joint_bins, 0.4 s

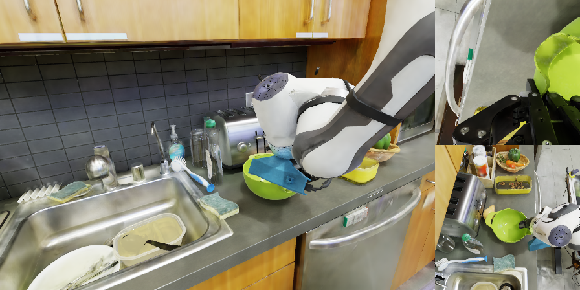R joints -56 -35 94 -151 1 144 109, 391 125 79, 21 -53 -82, 96 29 5, 5. Camera -4 573 403, 85 -41 -34, -45 -89 -6

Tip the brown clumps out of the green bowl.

131 130 122 121 123 140 119 1
